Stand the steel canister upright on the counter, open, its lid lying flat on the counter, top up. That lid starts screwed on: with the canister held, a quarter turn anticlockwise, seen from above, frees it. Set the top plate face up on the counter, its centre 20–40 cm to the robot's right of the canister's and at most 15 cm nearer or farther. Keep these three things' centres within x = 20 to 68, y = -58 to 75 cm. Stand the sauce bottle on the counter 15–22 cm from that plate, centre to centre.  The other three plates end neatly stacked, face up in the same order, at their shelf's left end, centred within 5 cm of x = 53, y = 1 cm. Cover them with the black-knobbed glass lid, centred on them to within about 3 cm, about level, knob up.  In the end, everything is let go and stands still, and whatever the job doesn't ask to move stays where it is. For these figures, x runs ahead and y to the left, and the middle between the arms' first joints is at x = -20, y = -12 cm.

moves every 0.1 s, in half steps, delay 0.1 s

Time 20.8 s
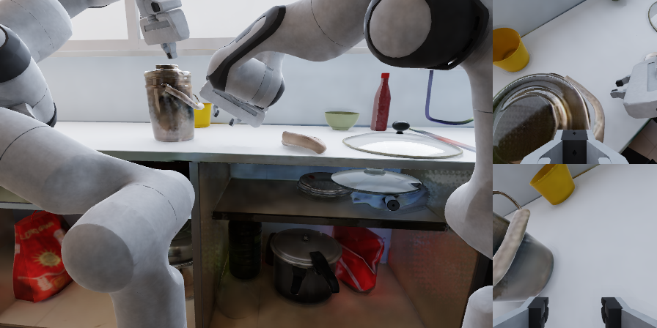C515 R479527477447569549583555511043e560479352 L444483481520595522568502427000e400501378

R455456516479484588500 L511452487465526539500
R457454511475484590500 L509452481472520530500
R461452511477486586500 L504456478481514519500
R465454513478488582500 L502464478489508511500
R469462512483490571500 L502470478492506507500
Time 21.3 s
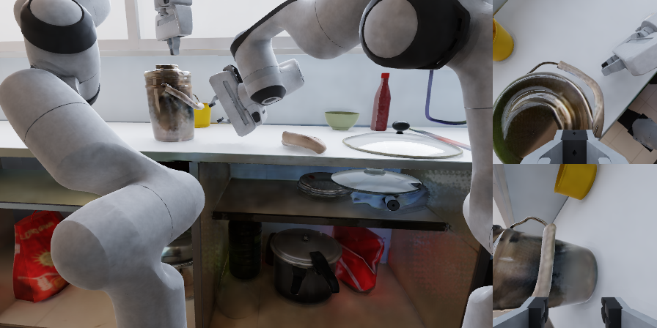C515 R473522480414537536541591503043e562480360 L445480483503600503557501418000e418490388

R469472512487492561500 L504478476494506504500
R473480512490494547500 L506482477494506504500
R477486512493496537500 L510484477494504504500
R483490511498496522500 L513484481494504504500
R489492509501498514500 L513488485
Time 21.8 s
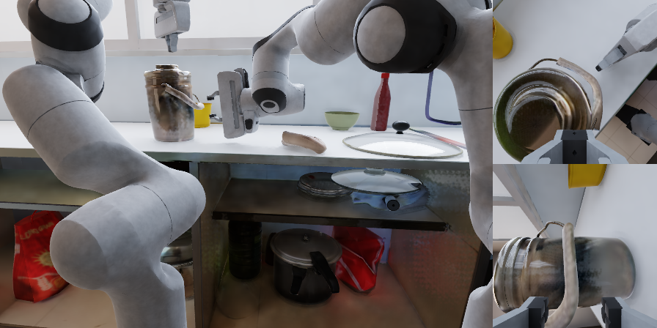C515 R469518481405510531509599494043e562481363 L444478481501600501556500417000e421489389

R491492509503498508500 L509492491
R493492509504498506500 L502498498
R493492509504498506500
R493494509504498506500 L496506502
R495498508 L498506502
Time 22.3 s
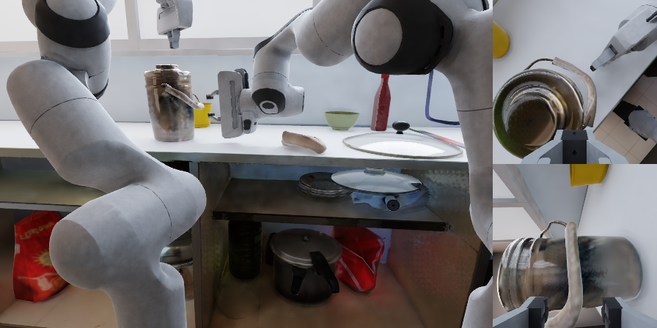C515 R468517481405507530505600494043e562482363 L445476479499600500555500417000e423487389

R496500506 L500504500
hold
hold
hold
hold
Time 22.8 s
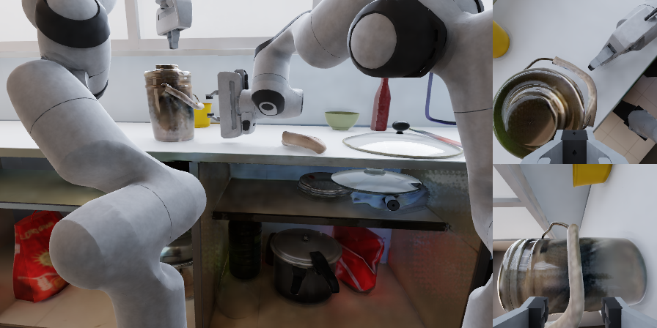C515 R468517482405505530504600495043e561482364 L445477480499600499555500417000e423487389

hold
hold
hold
hold
hold
hold
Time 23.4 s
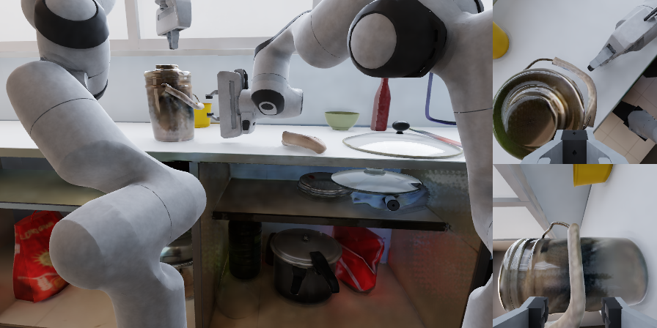C515 R467517482405505530504600495043e561482364 L445477480500600500555499416000e423488389

hold
hold
hold
hold
hold
hold
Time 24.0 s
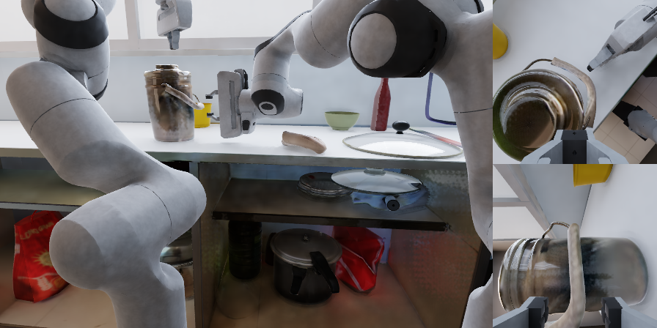C515 R467517482405505530504600495043e561482364 L445477479500600499555499416000e422488389

R486502501500498498500 L503512492
R472502504500496498500 L509524481
R457502509 L514538471
R443504512498494498500 L517548467
R435506517 L520552470
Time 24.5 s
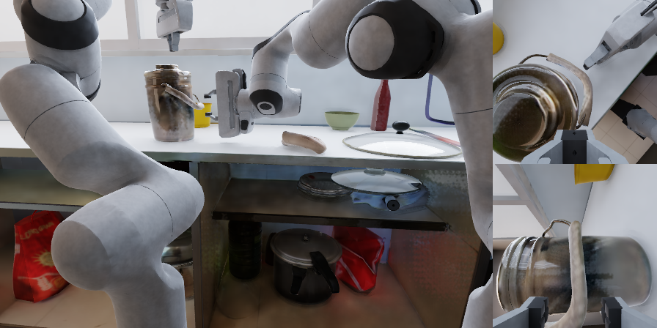C515 R465517482404505529504600496043e560483365 L446479476499600499556500417000e419489386

R433508521 L520552474
R437508521 L517540485
R442506523 L514526495504500496500
R455504518 L510516503504500494500
R469502516 L509510507504500494500
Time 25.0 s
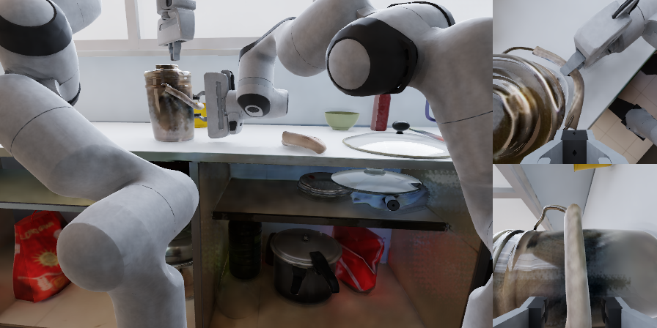C515 R456518484404505527504600496043e554488367 L447485471498600499556500417000e411491381

R483500513498502500460 L507506508
R491498513498502500460 L507504508
R493500513496502500473 L504504506
R495510510496502496486 L502502504
R495508510498502496486
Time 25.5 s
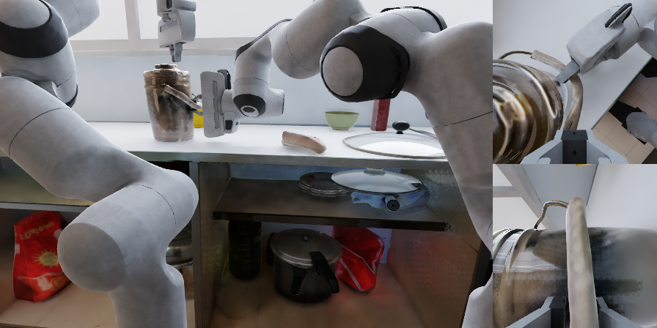C515 R454517485404504526503600496015e552490368 L448486472500600500556500417000e410492381

R495506508500502496486
R494506506
R496506502
R498506500
R500506498
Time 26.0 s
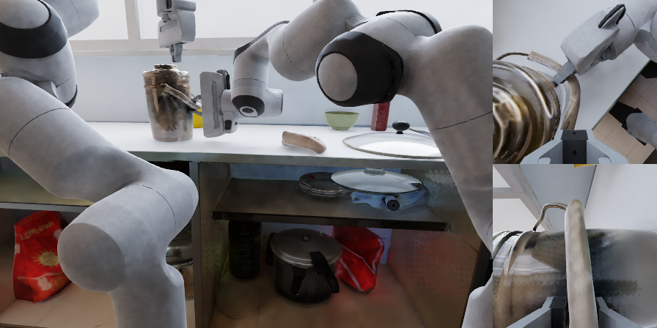C515 R453517486404504527503600495014e551491369 L448486472501600500556500417000e410492381

R500506496
R500506496
R500506496
R500506496
R500506496
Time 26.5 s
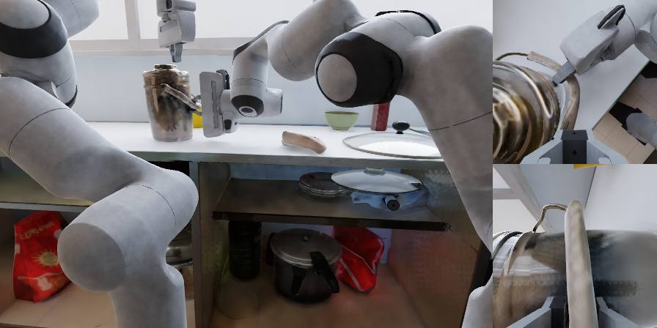C515 R453517486404505528504600495014e550491369 L448486472501600500556500417000e410492381

R500506496
R500506496
R500506496
R500506496
R500506496 L500516500
R500506496 L500534502
R500504496 L500554502
R500504496 L500570502
R500504496 L495560508
R500504496 L487544515
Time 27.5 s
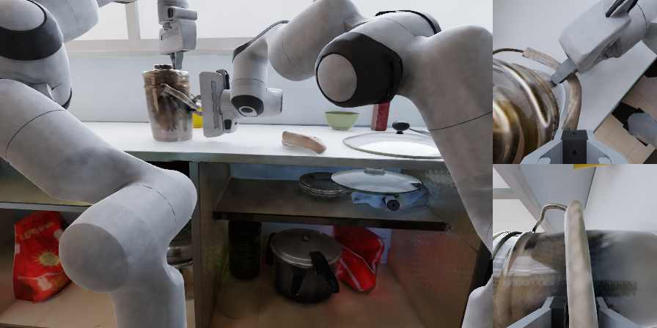C515 R453517486404505528504600495014e550491369 L448493472500600499556499417000e408494380

R500504496 L488524521502498500500
R500504496 L488512525504494502500
R502504496 L494508527504484502500
R502504496 L498508530502476502500
R502504496 L503508536502472504500
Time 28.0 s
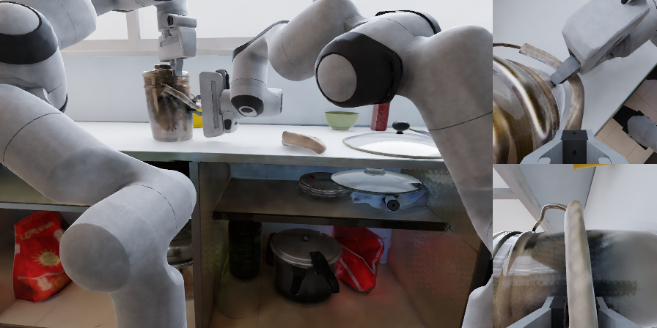C515 R453517486404505528504600495014e550491369 L448496473501600499559498419000e406495380

R502504496 L505508540502470504500
R502504496 L507508544502468502500
R502504496 L510508545502468502500
R500504496 L508508548504468502500e531480512
R500504494 L508508548504468502500e531480512
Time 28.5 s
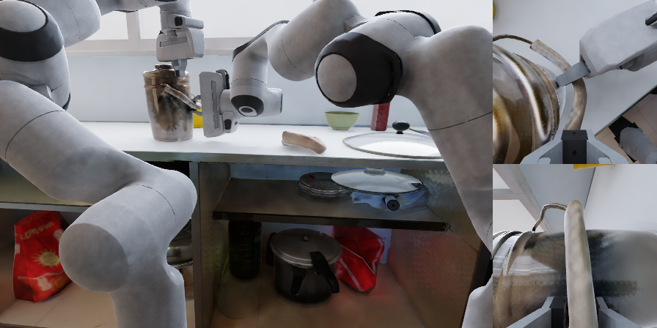C515 R453517486404506528504600495014e550491369 L450496475501600499573498431000e408494380

R500504494 L504506548502468502500
R500504494 L502506548502468504500
R500504494 L500506548502468504500
R500504494 L498504548502468504500
R500504494 L498504550502466502500
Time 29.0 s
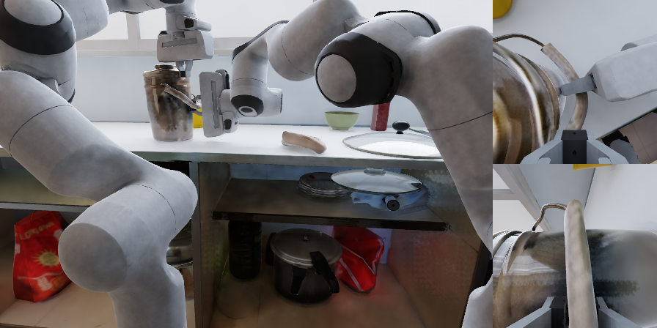C515 R453518486404506528505600495014e550491369 L453496478501600499585498447000e411491381

R500504494 L496504550502464502500
R500504494 L494504551502462504500
R500504494 L490504547502460504500
R502504494 L486504547502458504500
R502504494 L484504547502456504500
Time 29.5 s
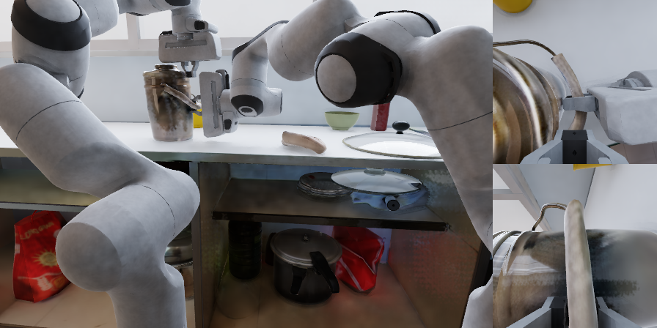C515 R453518486404506528505600495014e550491369 L456497483502600499594498466000e416489384

R502504494 L482504548500454504500
R502504494 L480502548500452506500
R502504494 L478502548500448506500
R502504496 L476502548500448506500
R504504496 L472502548500444504500
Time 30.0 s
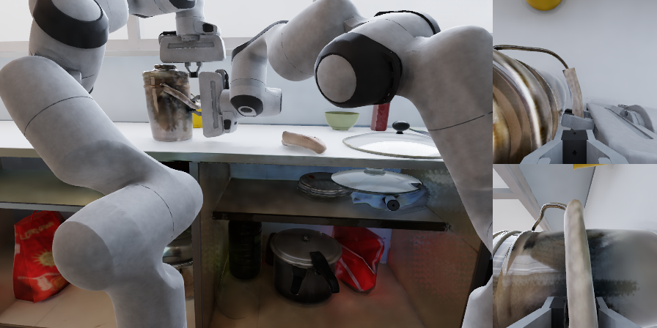C515 R453518486404506528505600495014e550491369 L458497490503600500600497495000e421488387

R506504498 L472502548502442504500
R506504500 L469500546502442504500
R508504499 L467500545502442504500
R510504501 L467500543502442504500
R510504501 L465500541502442502500
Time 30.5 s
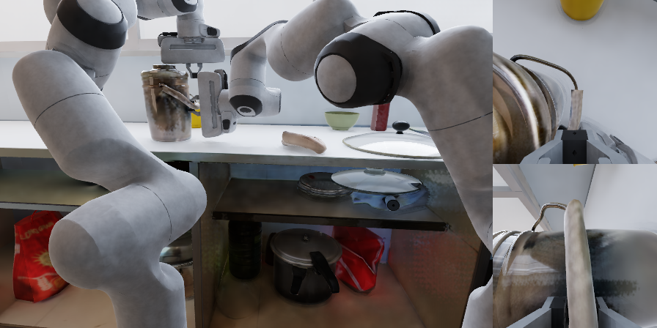C515 R452518485404506527505600495014e550491368 L457497498503600503595496530000e426487390

R510504501 L463500537502442502500
R510504503 L463500535502442502500e525496514
R510504503 L460500531502442502500
R510504503 L460500529502442500500
R510504503 L458500527500444500500
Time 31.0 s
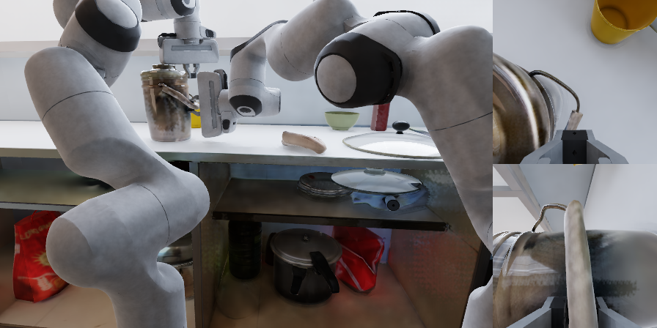C515 R452518485404506527505600495014e550491368 L453497505503600508578493562000e429487393

R510504503 L460502525500444498500
R512504503 L460502525500444498500
R512504503 L462504523500444496500
R512504503 L461506519500446496500
R510504503 L463506517500448496500
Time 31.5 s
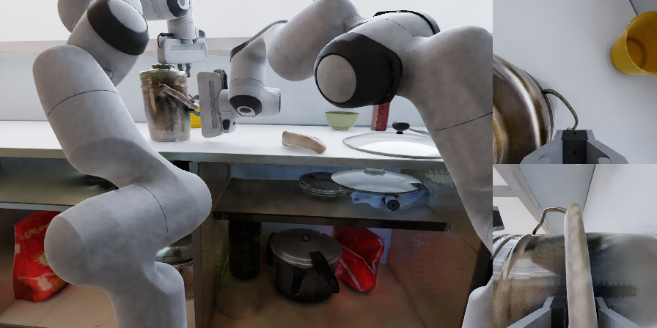C515 R452518485404506527505600495014e550491368 L446496510502599511552489585000e431488395

R510504503 L469508512500456496500
R510504503 L475510510500464498500
R510504503 L484512505498478500500
R510504503 L492512503496488500500
R510504503 L498514500496494502500
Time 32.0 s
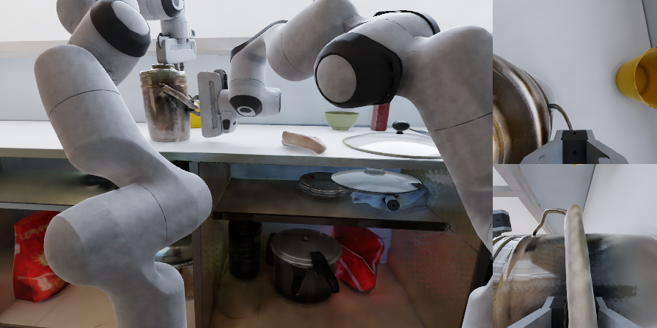C515 R452518485404506527505600495014e550491368 L441495512502599514530486594000e431488396

R510504503 L500514500
R510504503 L500514500
R510504503 L500514500
R510504503 L502514500
R510504503 L502514500
R510504503 L502514500
R510504503 L502514500
R510504503 L502514500
R510504503 L502514500
R510504503 L502514500
R510504503 L501506510496496502500
R510504503 L500498522496492500500
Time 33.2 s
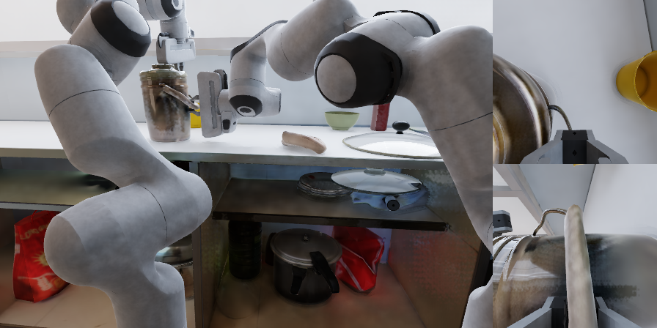C515 R452518485404506527505600495014e550491368 L441495512502599514528486595000e431488396

R510504503498500502525 L479476518502486498500
R510504501498500502525 L461454511506482496500
R508504501498500502524 L427448490506476479500
R500484500 L400448472505472465500
R512476493502498506500 L388468454500472448540
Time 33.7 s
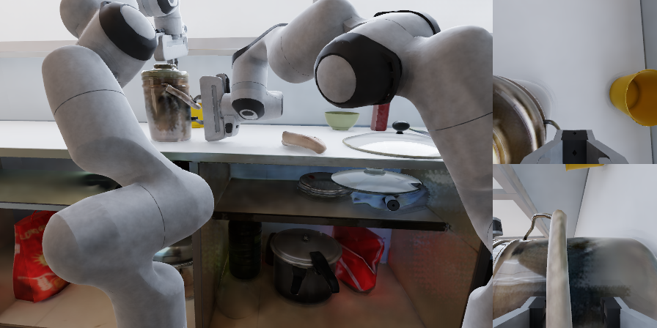C515 R454521486404508528506600494041e550491368 L434491515504598518516481597000e431489398

R525476488502498506500 L385486443495476436540
R554476478504498504500 L404508431488486427540
R582472468508496501500 L426522423482494419540
R574458466529492488540 L460534427478502423533
R558442467548486476540 L485542431477508432520
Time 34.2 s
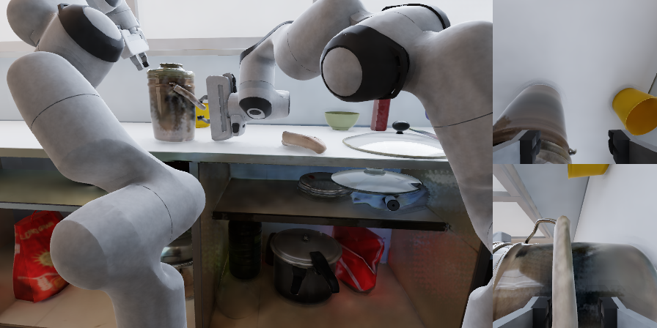C515 R461521486404509528508600497045e552489367 L413489504539590518494483598066e417493391

R528426470566482467527 L513546439478512446500
R504414476575478462505 L534546445479514456500
R490412481581478458500 L540538453482512469500
R483410489583478455500 L539530457484512477500
R478410498585478455500 L532516467489510487500
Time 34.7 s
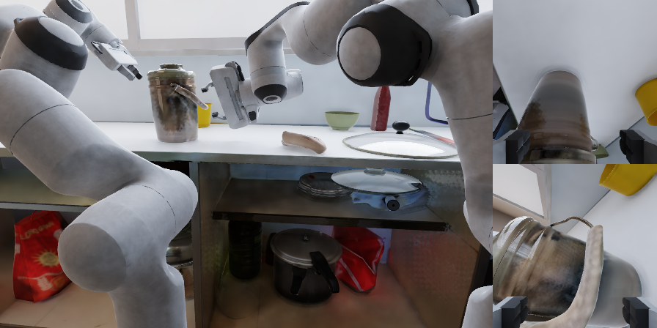C515 R468514483406523523531587537078e557484363 L411498495566575507493496600077e406499385

R474412502587478455500 L524506478493508492500
R461422511587474453500 L519500485496506496500
R447434516585470451500 L515498489498506498500
R435448521579468454500 L513498489
R427458520571466454500 L509498489
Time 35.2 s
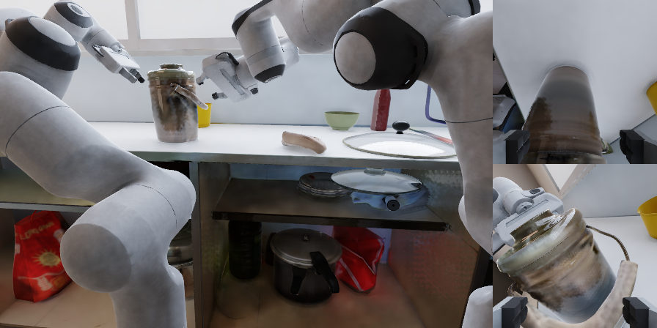C515 R466505483411540523541546579078e555485362 L413500493569572504495500600077e404499383

R429464520561468459500 L507498491
R437466521553470464500 L503500492
R449468520542476473500 L502502494
R457468517535480479500 L500502496
R467468513523486486500
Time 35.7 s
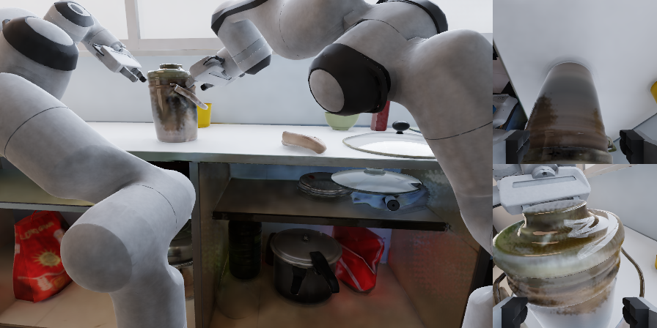C515 R458503485418553523533510594078e547491365 L415499491570571502497500600077e403500382

R473470508515492493500
R476472506510494497500
R478474504508496499500
R480474502508496499500
R480474502506496500500
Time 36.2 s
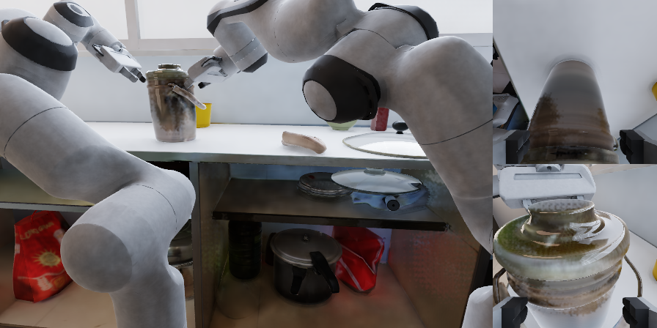C515 R457503486420555524530503595078e546494367 L415499491570571502497500600077e403500382

R482474501506496500500
R484476499
R488478499
R492484497
R498490496
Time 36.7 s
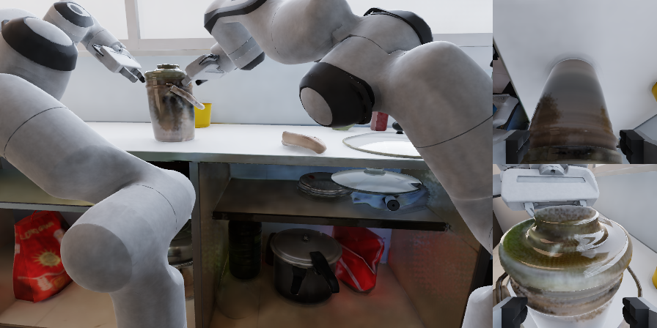C515 R455500487420555524528499596078e545496369 L415499491570572502497500600077e403500382

R500496498
hold
hold
hold
hold
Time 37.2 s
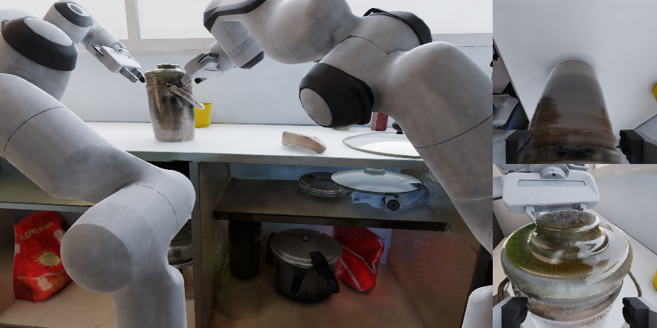C515 R454499486420555524528499596078e545496369 L415499491570572502497500600077e403500382

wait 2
R496500496 L514500499
R492500495 L528500494
R487500493 L535500491
R483500493 L539502491
R481500493 L532502494
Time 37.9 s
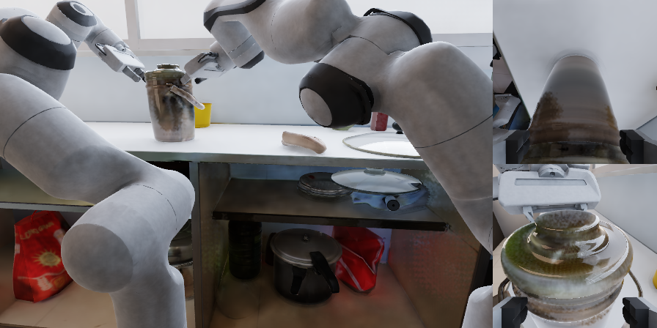C515 R454499486420555524528500596078e545496369 L418499490570572500499501600077e403499382

R481500493 L528504496
R483500493 L518504499502494500500
R486500497 L514504499
R486490497 L514492497
R486480497 L514482499
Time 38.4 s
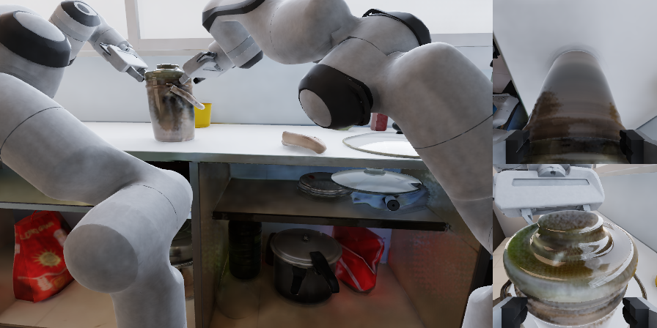C515 R453499486420555523528500596078e545496369 L420499490569572501498500600077e403498379

R488468497 L514470499
R488460497 L514460499
R488456499 L514452499
R490458501 L514448499
R492460503 L514446499
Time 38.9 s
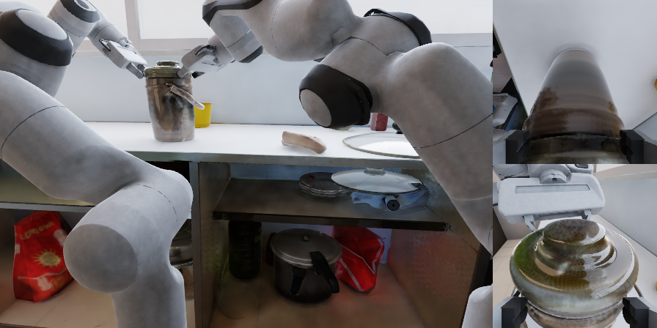C515 R452494485419554522528501596078e545496370 L420496489568573503497500600077e404498379

R492462505 L514446499
R490466501 L512450495
R490470497 L509456491
R485480483 L506464479
R482488473 L504472468
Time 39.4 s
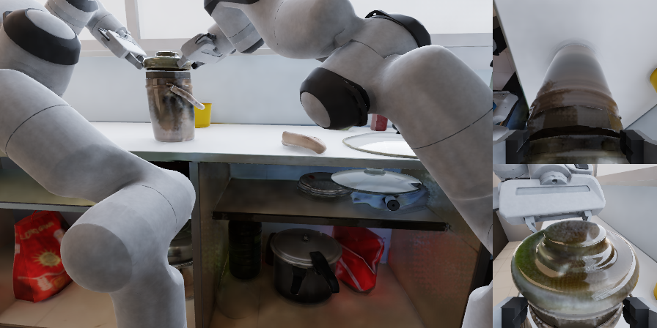C515 R452487484419554522527502596078e546497372 L420489489568573503496500600077e405497381

R479494462 L501478456
R478496452 L500482446
R480498445 L502486442
R484500443 L505492439
R488498445 L510496443498506496500
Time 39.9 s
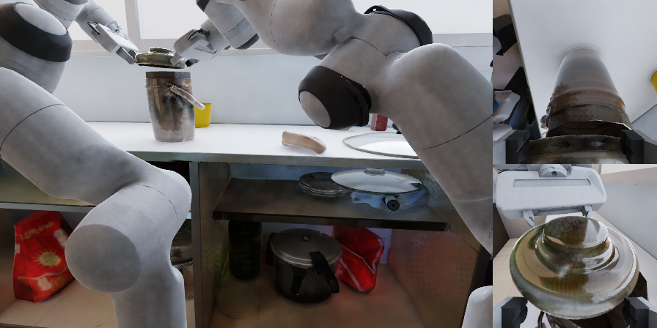C515 R449486478420556522526500597078e545496368 L416486482569573504495500600077e404496376

R492498448500506504500 L514498447498506498500
R497498462500506504500 L519500462500506498500
R500500476502506504500 L524500476500506498500
R503500488502506506500 L527500486500506496500
R506498494502506506500 L528500494500506496500
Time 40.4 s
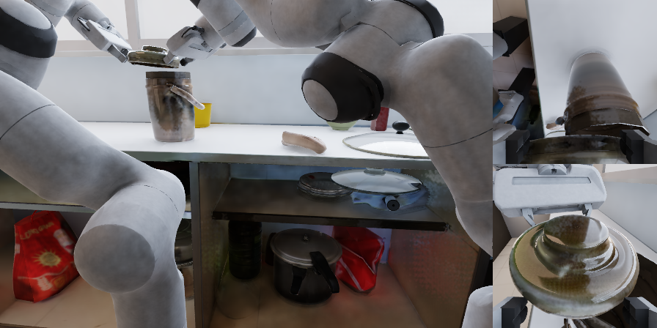C515 R446486471420557521526501597078e544493362 L414486475568573504494500600077e403494369

R504498496502506504500 L528498496502506496500
R504496496504506504500 L526498496502506496500
R502496498504504504500 L524498496502506496500
R500498498504504504500 L522498496502506496500
R498500500504504504500 L520498496
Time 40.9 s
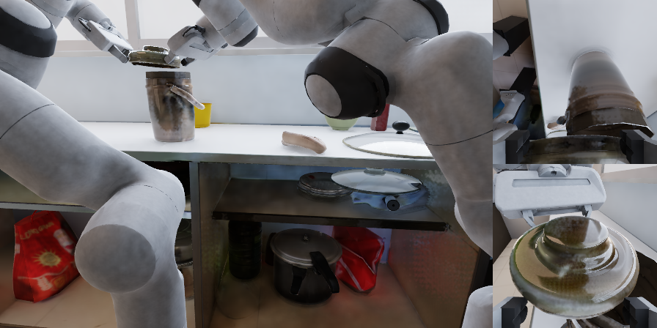C515 R447486471420556521527502596078e545491361 L415486475568573503495501600077e403494369

R498500500504504504500 L520498498
R496500500506504504500 L518496499
R496498500506504504500 L518496499
R496498500506504504500 L518496499
R496498500506504502500 L518496499
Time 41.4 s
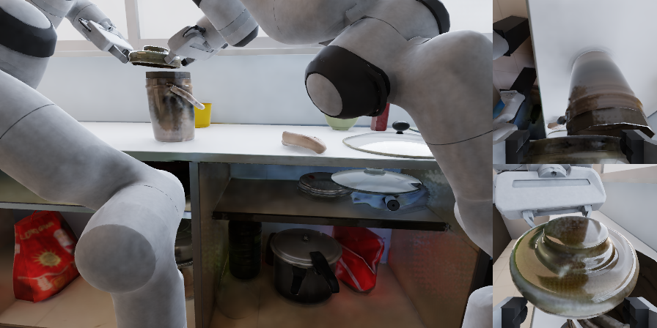C515 R448486471420556521527502596078e545491360 L415487475569573503495501600077e403494369

R496498500506504502500 L518496499
R496498500506504502500 L518496499
R496498500506504502500 L518496499
R496498500506504502500 L518496499
R493498488506506502500 L515496489502506496500
R490498479506506502500 L512496479502508496500
R485498463504508504500 L507496465502510498500
R482500451504510504500 L507496455500510498500
R482500445502512504500 L506494449500512498500
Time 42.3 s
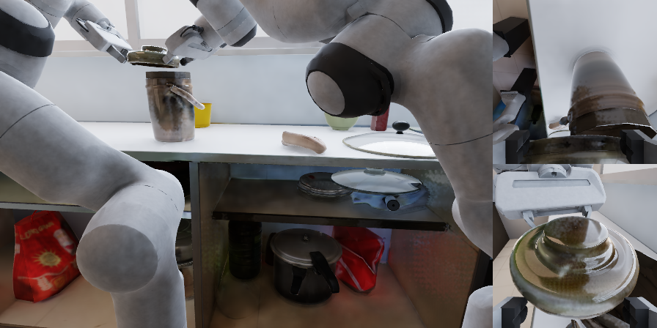C515 R446486468420556523528500596078e545490358 L414486473569573503497500600077e403494367

R483500441502512502500 L506494447498514496500
R483500441500512502500 L508496449498514496500
R486502443500512504500 L510496449498514496500
R486502445500512504500 L510496451500514494500
R486502445500512504500 L510496451500514494500
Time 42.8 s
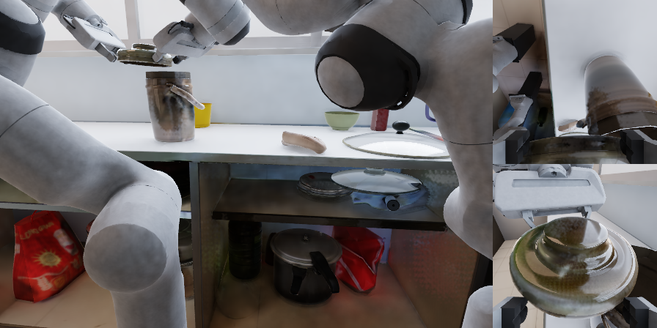C515 R443486459422556528533500594078e546487349 L411486465568574499501500600077e402493362

R486504447500512504500 L510498453500514494500
R484506449500512504500 L511500455499514492500
R484512453500512502500 L509506459499514492500
R483516459500510502500 L509510463497514492500
R481522465500512502500 L508518471497516492500
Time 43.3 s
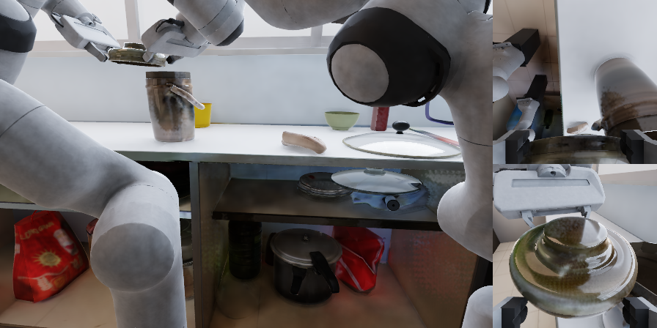C515 R441487450423556532538500592078e547486341 L409487458567574496506500600077e402493358

R480528469502512502500 L506522475499516492500
R478536478502512502500 L505532484499516492500
R477544484504514502500 L501542490500516494500
R473550492504514502500 L498550496500516494500
R470554496504514502500 L496556502500516496500
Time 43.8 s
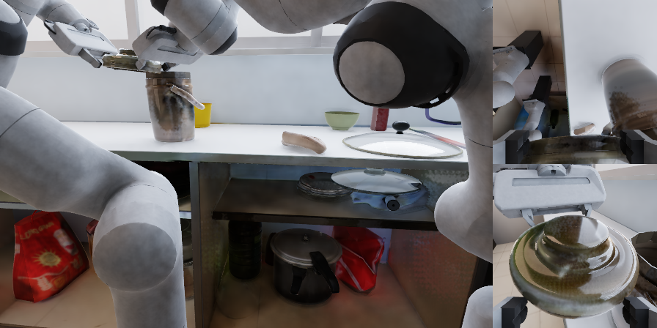C515 R438492446424556534542501591078e546486337 L407491455568573492511500599077e400495356

R468558500504514502500 L492560505500516496500
R468562504504514504500 L493562509500516496500
R469564508504514504500 L493564513500516496500
R469562512504514504500 L493562515500514494500
R469560514504512502500 L493560515500514494500
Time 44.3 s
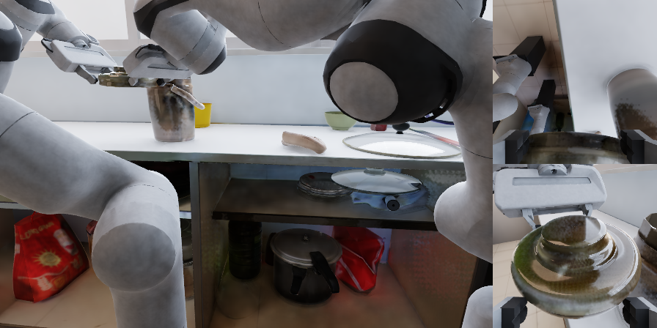C515 R434502444427556539547501588078e542489335 L403501456567573488517501599078e397498356

R467558515504512502500 L491558517500514494500
R467556517506512504500 L491558517500514496500
R465554519506512504500 L489558519502514496500
R465554519506512504500 L489558519502512496500
R463552521506512504500 L487558519502512496500
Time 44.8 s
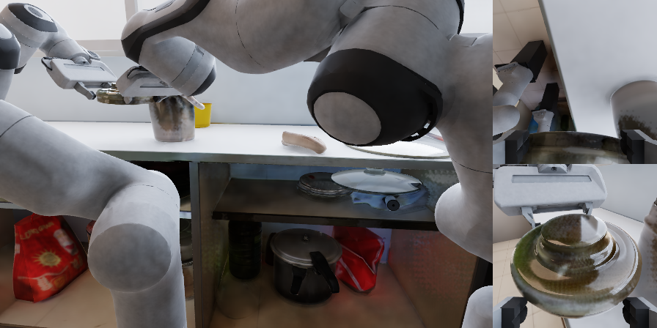C515 R430513445429557542552501585078e537494334 L400511458567573484523501597078e395501359

R462550523506510504500 L486558521500512496500
R460546525506510504500 L484558523500512496500
R458544529506510504500 L482558527502512496500
R456542531506510506500 L480556530502512496500
R456540533506510506500 L480554530502512496500
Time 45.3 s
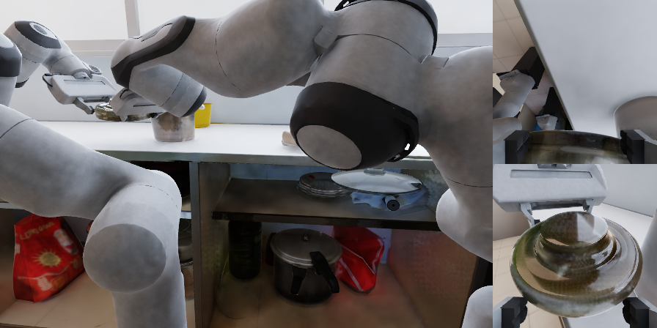C515 R426523447432558546556501583078e532500334 L397521461565573480527502596078e392505362

R456540533506510506500 L480554530502512496500
R458540533506510506500 L482552531502512496500
R458540533506510506500 L484552531502512494500
R462540533506512506500 L488552531502512494500
R464538533507512508500 L490552531500512494500
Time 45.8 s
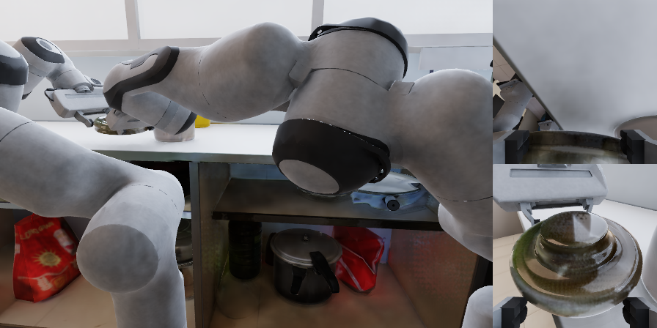C515 R422533450435558549560501580078e527507337 L394531465564573478532501595078e391509368

R466538533507512508500 L492550529500514496500
R468538531507512508500 L494550529500514496500
R472532528507510508500 L496546522500512496500
R474528524507508508500 L497542516498510496500
R477524520507504508500 L499538510498506494500
